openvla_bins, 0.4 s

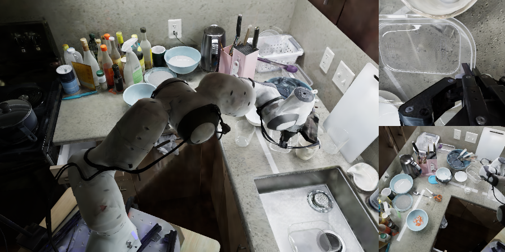R 400 78 1213, 6 54 84, -30 81 -50, 5. Camera 1015, 0 -68 -73

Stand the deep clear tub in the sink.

125 99 82 128 128 128 0
